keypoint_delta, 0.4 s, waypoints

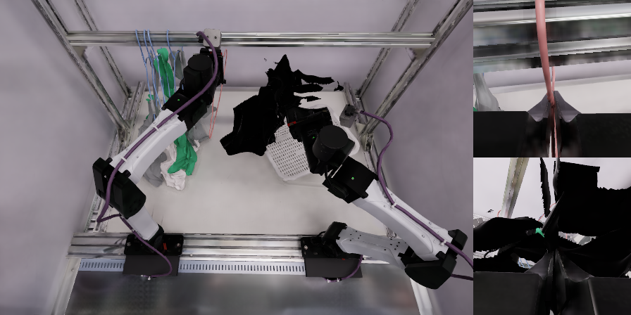R 137 530 456, -9 -1 100, 41 91 4, 4. L -68 541 649, 14 5 99, 99 0 -14, 4. Camera 957, -1 87 50, 100 1 0

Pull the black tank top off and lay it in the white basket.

R554489529495526500492517497 L536498500459492505468492498
